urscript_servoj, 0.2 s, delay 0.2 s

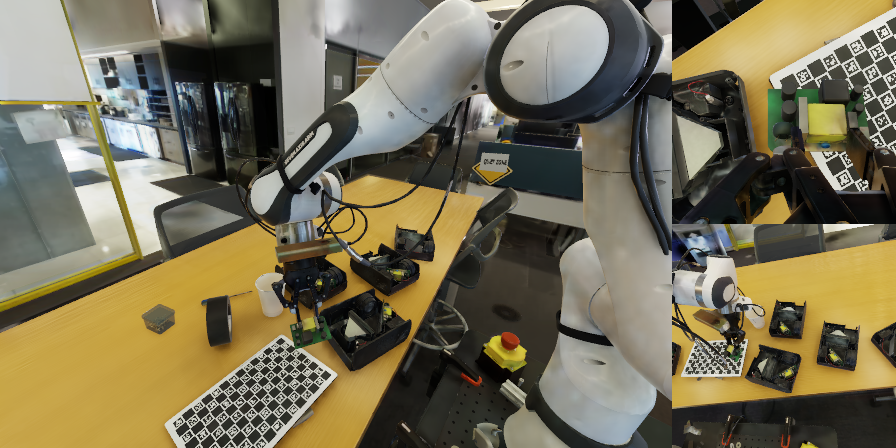R joints 27 20 -18 -118 21 115 24, 475 138 142, -39 17 -91, 45 89 -2, 35. Camera 117 462 603, 59 -68 -42, -74 -67 4
servoj([0.4703, 0.3507, -0.3095, -2.0519, 0.3603, 1.9997, 0.4148])
rq_move(150)

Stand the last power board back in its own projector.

servoj([0.4556, 0.1617, -0.3834, -2.2730, 0.2756, 2.1906, 0.4878])
rq_move(254)
